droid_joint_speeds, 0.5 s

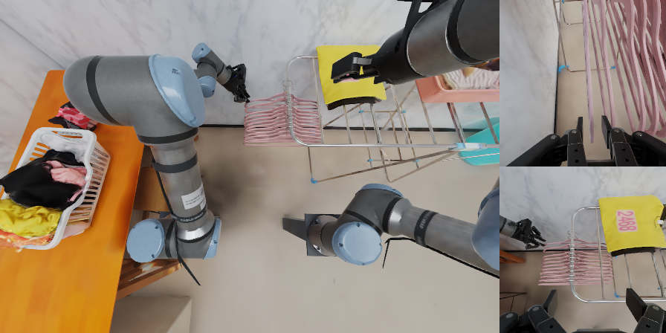R joints -41 -53 -109 -87 70 45, 372 -226 435, 48 2 -88, 0 -100 -2, 88. L joints -89 -132 -92 -48 56 94, 658 28 -13, -3 -56 -82, -100 5 0, 28. Camera 81 1 749, 26 1 -96, 1 -100 -1

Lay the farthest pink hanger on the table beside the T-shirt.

[0.00, 0.00, 0.00, 0.00, 0.00, 0.00, 0.00, -0.03, -0.06, 0.00, 0.08, 0.00, -0.04, 0.72]
